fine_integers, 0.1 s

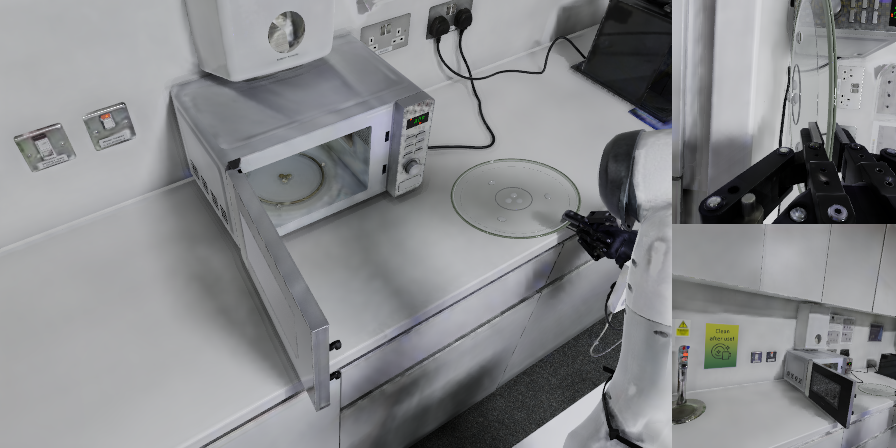R 412 -344 56, 97 24 -8, 7 7 99, 12. Camera -6 468 869, 58 -35 -73, -52 -86 0
41158,-34448,5552,10905,14758,12999,1151

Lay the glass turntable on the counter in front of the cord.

42644,-36571,6099,11275,13853,13386,0
